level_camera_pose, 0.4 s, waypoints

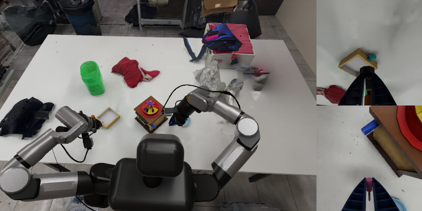R 73 946 494, -44 90 -7, -14 0 99, 10. L -364 904 448, -3 94 34, -98 4 -21, 12. Camera 1051, 0 83 55, 100 0 0
R518736374456590493486500599010 L409726362497594534402504479012

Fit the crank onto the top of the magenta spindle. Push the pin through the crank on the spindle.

R517735375453588494490502600000 L414724365498594535402504482000
